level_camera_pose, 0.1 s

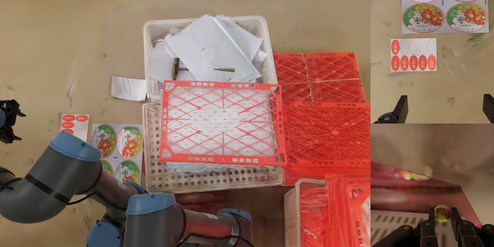R -69 1527 169, 8 90 43, -99 10 -4, 22. L -612 1266 422, 25 97 -1, -2 0 -100, 87. Camera 1588, 0 94 33, 100 0 0
R483882292508590543401510496022 L347816355525597499498500400087

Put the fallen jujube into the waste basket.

R487869287510590542401508507012 L347816356525597499498500400087
